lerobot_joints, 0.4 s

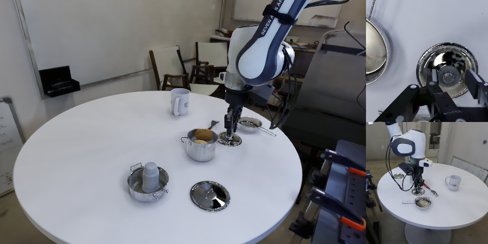R joints -15 30 2 -133 -8 163 -14, 492 -106 33, -2 -2 -100, -15 99 -1, 42. Camera 228 539 414, 53 -71 -46, -79 -61 5
{"j1.pos": -14.7, "j2.pos": 30.2, "j3.pos": 1.6, "j4.pos": -133.2, "j5.pos": -8.0, "j6.pos": 163.0, "j7.pos": -14.1, "grip.pos": 47}

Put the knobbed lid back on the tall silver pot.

{"j1.pos": -15.5, "j2.pos": 31.3, "j3.pos": 2.2, "j4.pos": -132.4, "j5.pos": -6.7, "j6.pos": 163.6, "j7.pos": -16.4, "grip.pos": 46}
